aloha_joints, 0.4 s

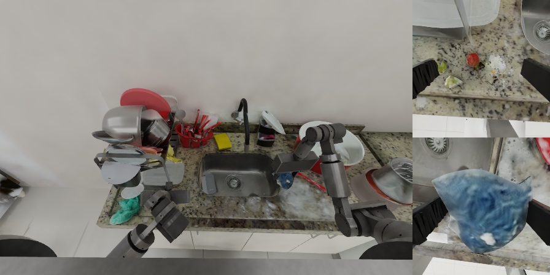R joints 124 -71 -89 -90 12 125 5, 504 -366 88, 1 4 -100, 13 -99 -4, 81. L joints 82 114 -52 -93 42 102 -46, 398 149 110, 45 2 -89, 5 -100 0, 96. Torso joints 227. Base. Camera 62 1 846, 68 0 -74, 1 -100 0
[1.436, 1.996, -0.899, -1.624, 0.732, 1.788, -0.811, 1.00, 2.160, -1.238, -1.560, -1.566, 0.216, 2.177, 0.094, 0.85, 0.227, 0.000, 0.000, 0.000]

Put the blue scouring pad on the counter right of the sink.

[1.436, 1.996, -0.899, -1.624, 0.732, 1.788, -0.811, 0.99, 2.123, -1.222, -1.552, -1.590, 0.236, 2.161, 0.096, 0.82, 0.227, 0.000, 0.000, 0.002]
